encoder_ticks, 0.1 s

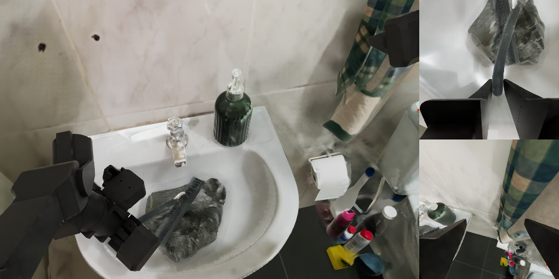R joints -1 71 72 -45 0 0, 351 -314 264, 73 -1 -68, -1 -100 -1, 86. L joints -14 118 77 -44 12 52, 365 182 -5, 2 -22 -98, -92 -39 6, 14. Camera 131 131 579, 48 -26 -84, -47 -88 0
2042,2853,2872,1537,2048,2052,86,1888,3386,2920,1543,2181,2640,14

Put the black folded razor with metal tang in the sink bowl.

2042,2853,2872,1537,2048,2052,86,1876,3383,2902,1553,2176,2633,6
